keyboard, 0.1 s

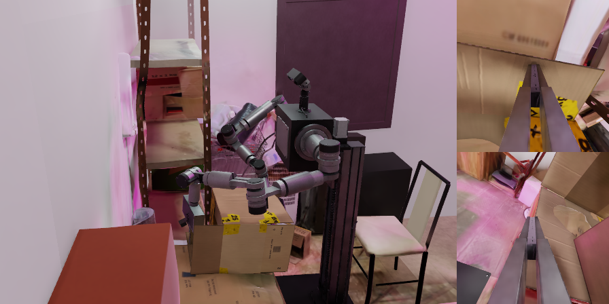R 193 928 1593, 9 40 -91, -83 -47 -29, 0. L -152 930 1489, -9 99 5, -35 -8 93, 0. Camera 1033, 0 34 94, 100 0 0

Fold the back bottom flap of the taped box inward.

R> d5 f3 w2 q1 j1
